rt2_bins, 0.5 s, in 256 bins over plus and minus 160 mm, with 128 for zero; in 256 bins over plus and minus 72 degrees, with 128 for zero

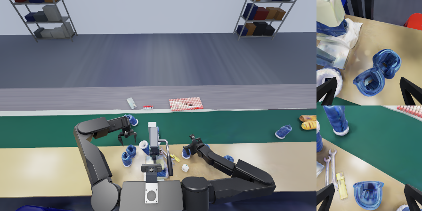R 362 -271 202, 64 35 -68, 50 -86 3, 95. L 376 178 212, -68 -19 -71, -26 97 -1, 89. Camera -115 -26 1227, 64 -2 -77, -3 -100 0

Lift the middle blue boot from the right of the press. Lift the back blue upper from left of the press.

0 128 127 101 128 128 129 10 129 129 100 128 129 130 25
